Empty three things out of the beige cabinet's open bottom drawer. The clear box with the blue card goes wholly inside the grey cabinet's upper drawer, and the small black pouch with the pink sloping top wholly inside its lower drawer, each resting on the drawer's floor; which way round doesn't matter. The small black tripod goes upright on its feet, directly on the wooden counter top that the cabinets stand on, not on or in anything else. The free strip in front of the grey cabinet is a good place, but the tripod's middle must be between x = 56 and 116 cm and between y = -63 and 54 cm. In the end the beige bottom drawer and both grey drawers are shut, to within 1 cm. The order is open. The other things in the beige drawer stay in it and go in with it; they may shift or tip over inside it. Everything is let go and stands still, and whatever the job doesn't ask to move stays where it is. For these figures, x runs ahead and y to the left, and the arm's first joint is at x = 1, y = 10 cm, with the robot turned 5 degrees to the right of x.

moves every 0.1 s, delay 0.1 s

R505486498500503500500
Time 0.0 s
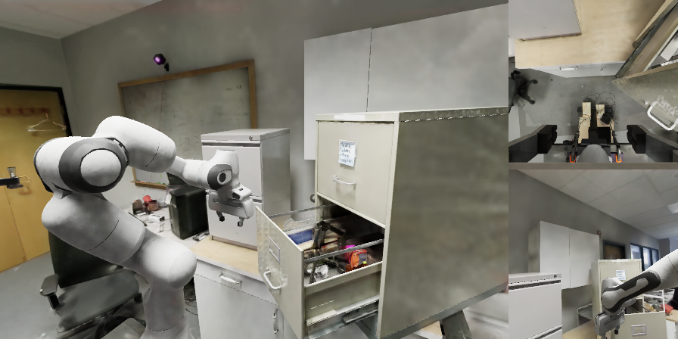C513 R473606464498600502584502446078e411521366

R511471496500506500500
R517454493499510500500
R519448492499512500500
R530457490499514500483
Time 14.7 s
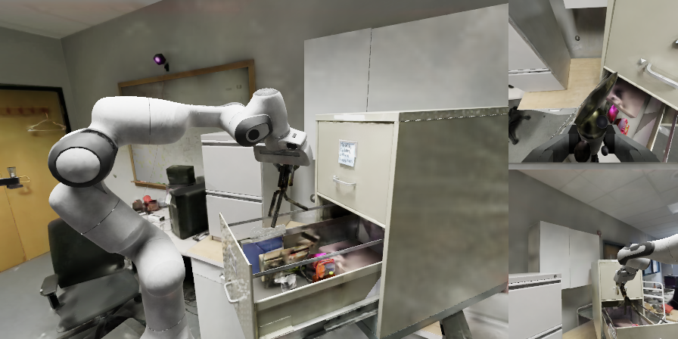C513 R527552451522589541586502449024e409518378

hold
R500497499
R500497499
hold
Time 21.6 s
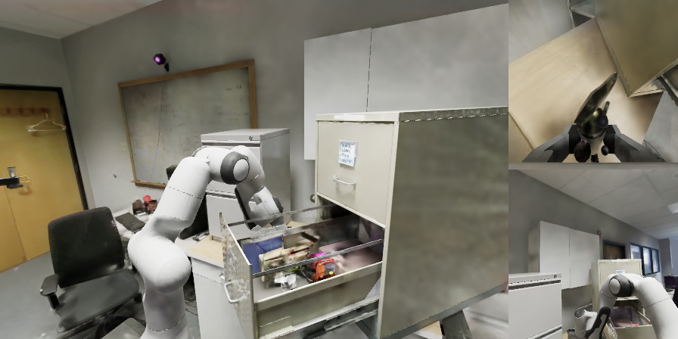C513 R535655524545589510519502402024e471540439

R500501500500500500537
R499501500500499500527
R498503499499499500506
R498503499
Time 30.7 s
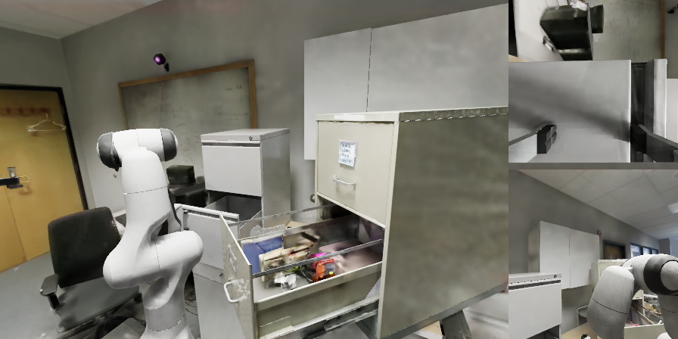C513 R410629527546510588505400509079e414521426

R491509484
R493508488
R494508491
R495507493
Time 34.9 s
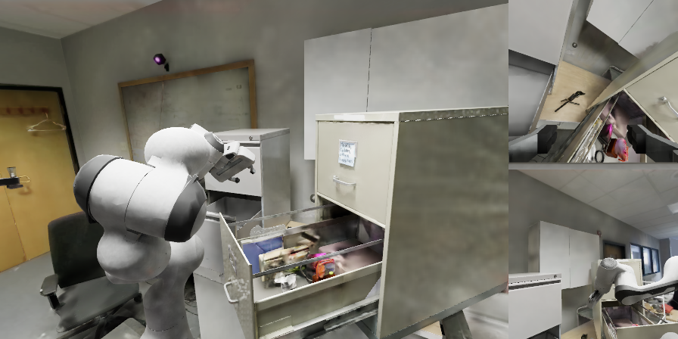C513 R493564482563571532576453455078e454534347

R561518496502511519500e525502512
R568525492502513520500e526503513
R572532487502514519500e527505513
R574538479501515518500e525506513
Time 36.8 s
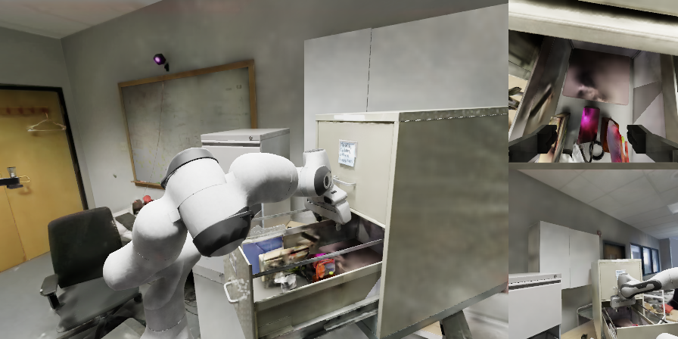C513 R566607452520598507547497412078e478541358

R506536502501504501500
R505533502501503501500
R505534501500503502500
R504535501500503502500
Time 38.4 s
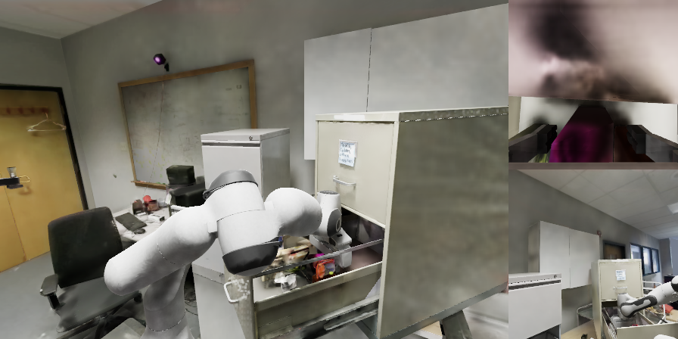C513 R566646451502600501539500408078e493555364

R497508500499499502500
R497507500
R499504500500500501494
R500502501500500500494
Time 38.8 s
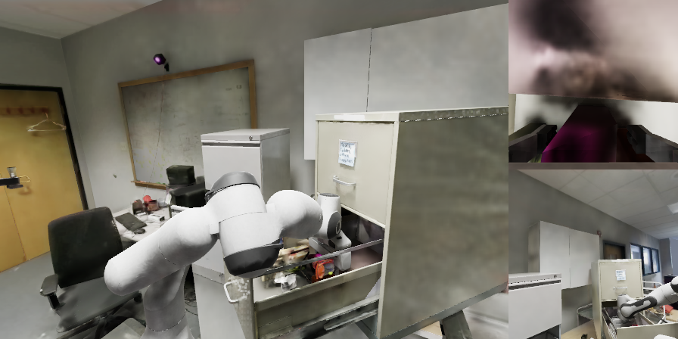C513 R565649451500600500540500408075e494556364

R500501501500500500488
R500501501500500500488
R500501501500500500488
R500501501500500500488
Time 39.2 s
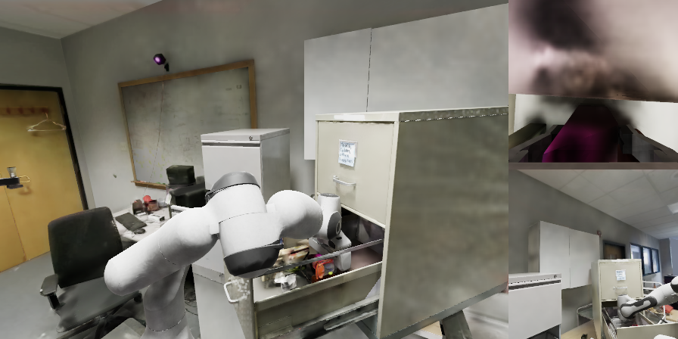C513 R565649451500600500539500408054e494556364

R500501501500500500494
R500501500500500500488
R500501500500500500488
R500501500500500500488
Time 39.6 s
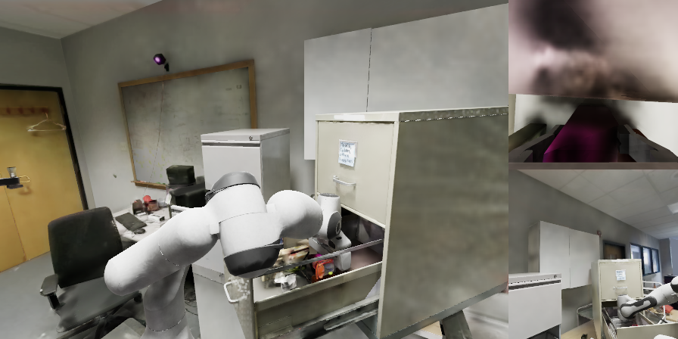C513 R565649451500600500540500408048e494556364

R500501500500500500488
R500501500500500500494
R500501500500500500494
R500501500500500500494
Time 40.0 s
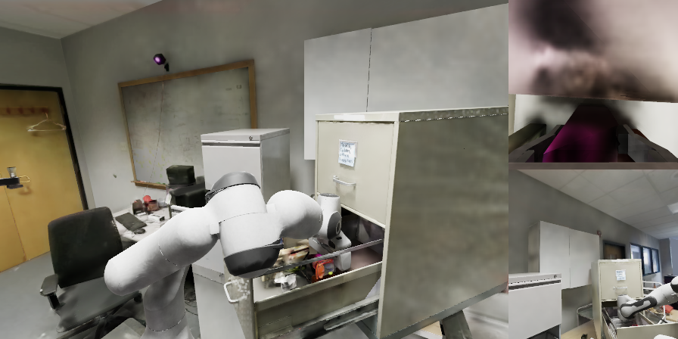C513 R565649451500600500539500408047e494556364

R500501500500500500504
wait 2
R503492501501500498500
R505484502502500496500
R506474502503500494500
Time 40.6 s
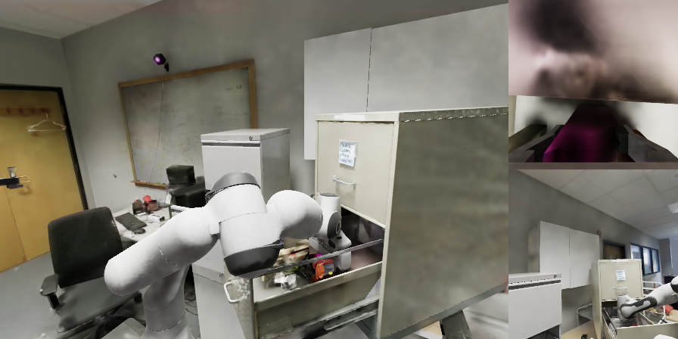C513 R566648451502600501539500408047e493555364

R503469499502500493500
R501463499503500490500
R499459499503500489500
R496453497502500493500
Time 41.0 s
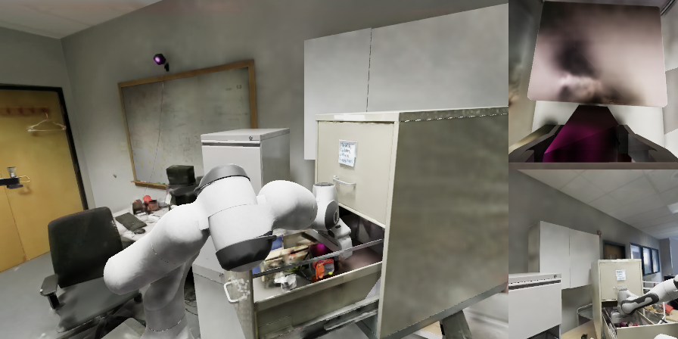C513 R568635452514599505539500408047e488550362

R493449496501500496500
R491444496
R488444495
R485446494
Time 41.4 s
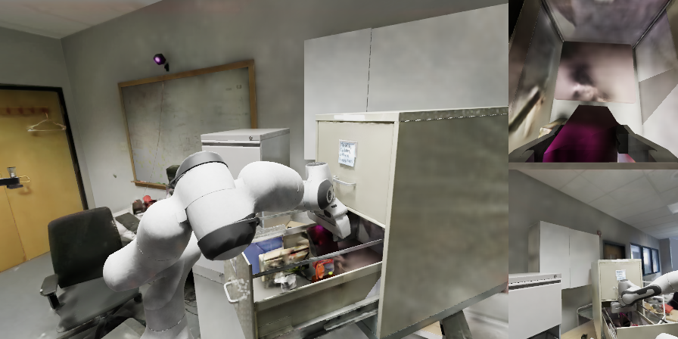C513 R566614451520598507539499408047e479542359

R484447494499500502500
R482448494499499503500
R481447496499499503500
R478451507498496503500
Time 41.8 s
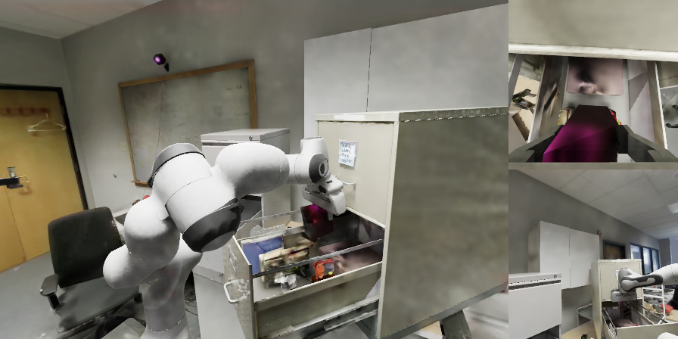C513 R560590449517598507539500408047e471536357

R475455516498494503500
R473460528498492504500
R474463530497491504500
R478470527497492503500
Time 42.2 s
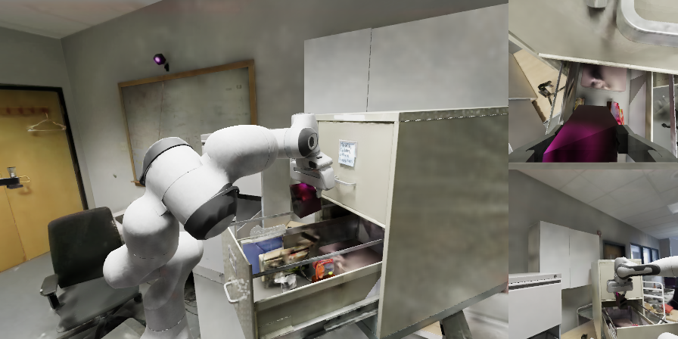C513 R551574457512599507548500412047e469533360

R482475523498493502500
R490487510500496502500
R497496502
hold
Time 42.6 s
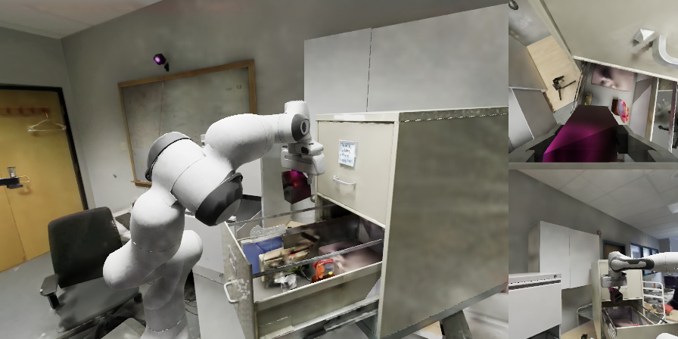C513 R545566465509599506554500416047e470531366

R498500501
R497499501
R497499501
R498499500
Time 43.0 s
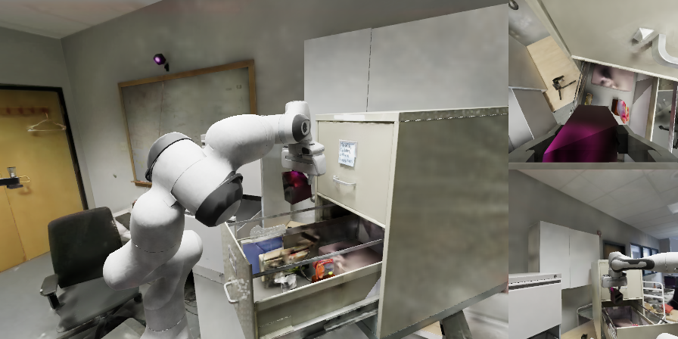C513 R545567465509599506555500416047e470531366

hold
hold
hold
hold
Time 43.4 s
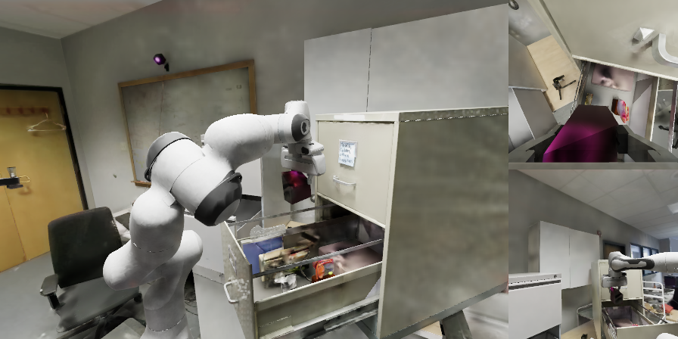C513 R545566465509599506555500416047e470530366

R496497505e497497504
R486490518500497498500e491490512
R470481538501493497500e481480524
R454477557501490496500e471473536
R441483571501488496500e464471547
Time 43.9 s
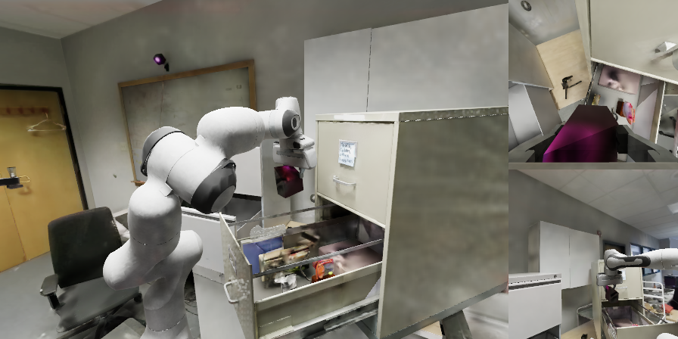C513 R536561476511599508561499421047e465526373

R431495580500487497500e459474555
R422512586499486499500e456479562
R418531586498485500500e456487567
R418548581497486502500e457496568
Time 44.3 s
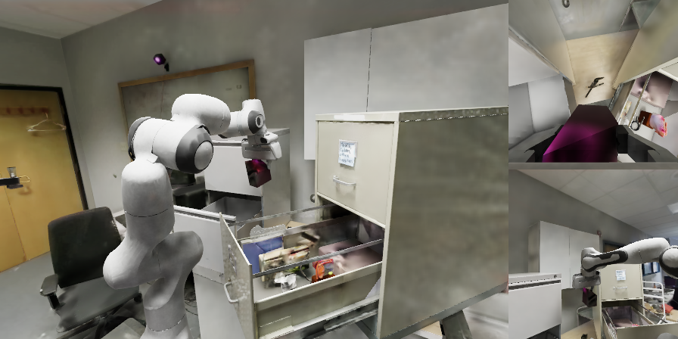C513 R504563510513599509576496436047e448517396

R422564571496488504500e461505566
R430572559496490506500e466512562
R440573545496492506500e472516554
R452563531497494505500e478517542
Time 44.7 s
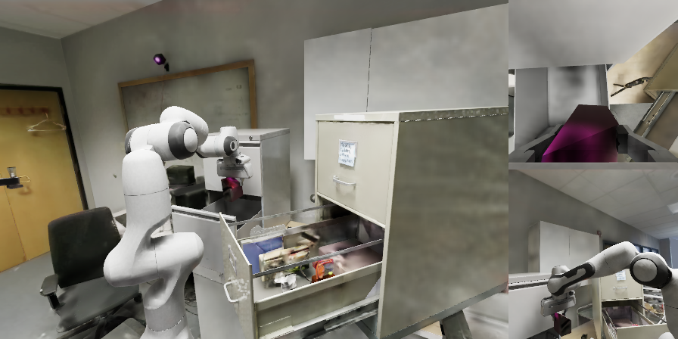C513 R471592538505600504587497450047e433519423

R467550519497497504500e486515530
R483528510499499503500e494509517
R495505504e499502504
R500493501
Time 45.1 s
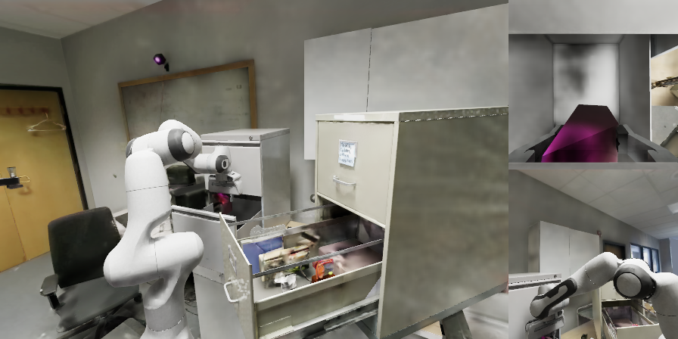C513 R458612545501600500589499454047e426524436

R501494500
R499497500
R499498500
R499497500
R500497500
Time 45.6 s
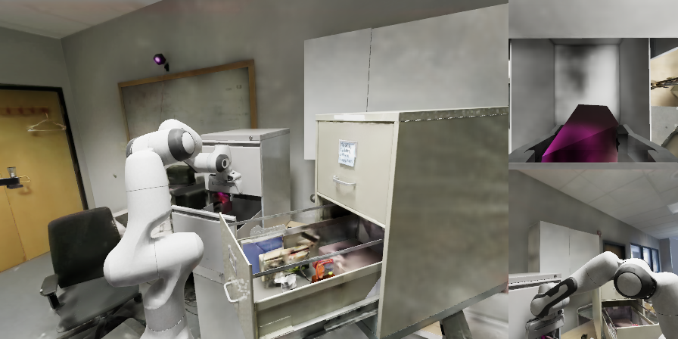C513 R458611546500600500589500454047e426524435

hold
hold
hold
R501515502
R502530503
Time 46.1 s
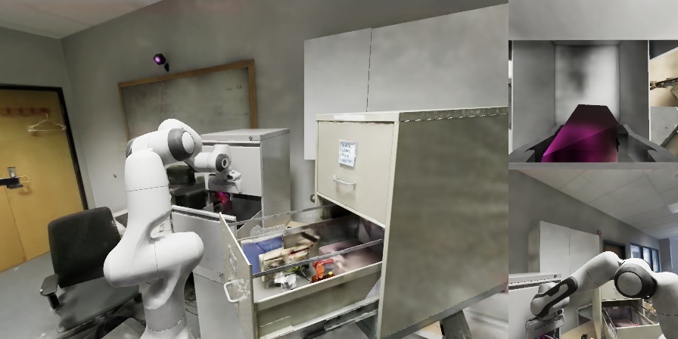C513 R458611546500600500589500454047e426524436

R502527504
R501525505
R501524504
R503537504
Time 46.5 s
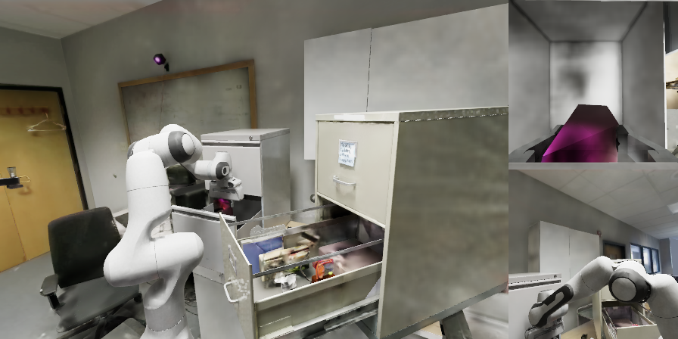C513 R459621547500600500589500454047e425527440

R502529504
R500523505
R501525505
R504538505
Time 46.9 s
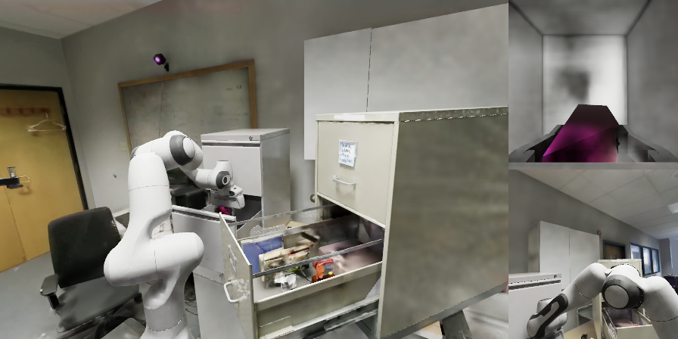C513 R459633548500600500589500454047e423531446

R503530505
R501523505
R501525505
R503538505
